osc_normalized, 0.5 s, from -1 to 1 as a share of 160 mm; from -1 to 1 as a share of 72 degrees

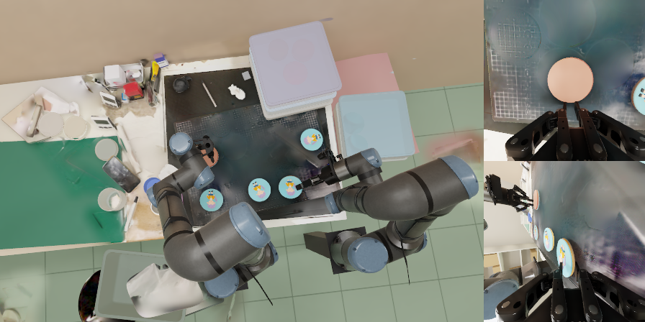R 279 -104 31, -15 80 -58, 11 -57 -82, 28. L 461 308 18, 0 0 -100, -99 -14 0, 21. Camera 177 140 1418, 17 -2 -98, -16 -99 -1

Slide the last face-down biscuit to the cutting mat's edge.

[0.025, -0.120, 0.016, -0.163, -0.034, -0.006, 0.38, 0.035, -0.135, 0.001, 0.000, -0.001, -0.048, 0.53]
